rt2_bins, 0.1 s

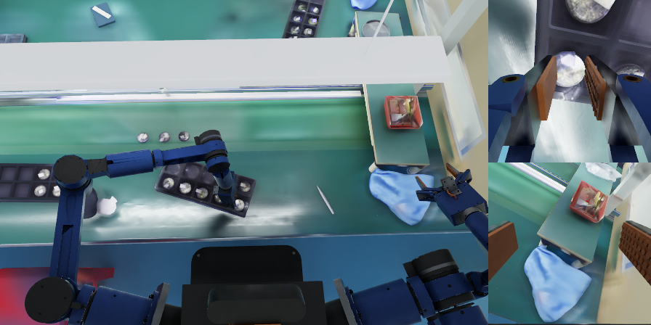R 324 -506 358, 80 3 -60, 30 -89 35, 75. L 345 45 63, -1 -10 -99, 99 -14 0, 23. Camera -14 21 1295, 38 -1 -93, -2 -100 0

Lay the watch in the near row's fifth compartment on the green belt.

0 128 128 128 128 128 128 0 127 127 126 128 128 128 172
